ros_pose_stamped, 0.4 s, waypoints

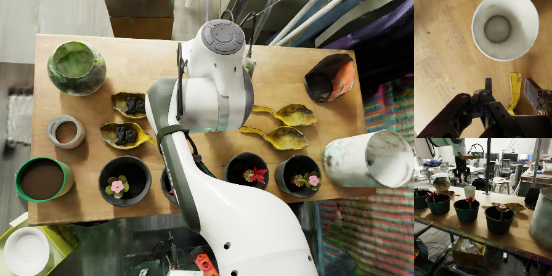R 662 91 155, 0 -6 -100, -96 29 -2, 42. Camera 444 211 842, 16 -21 -97, -2 -98 21
pose: {position: {x: 0.6625, y: 0.0909, z: 0.1547}, orientation: {x: 0.597, y: -0.802, z: 0.023, w: 0.018}}
gripper: {position: 0.0418}

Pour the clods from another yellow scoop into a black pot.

pose: {position: {x: 0.6470, y: 0.1251, z: 0.1367}, orientation: {x: 0.592, y: -0.806, z: 0.011, w: 0.010}}
gripper: {position: 0.0416}
